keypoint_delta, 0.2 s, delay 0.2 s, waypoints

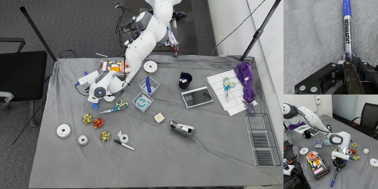R -339 1377 769, -32 76 56, 86 0 50, 10. Camera 1392, 0 89 45, 100 0 0

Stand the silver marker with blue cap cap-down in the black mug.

R510470500509500505491500495
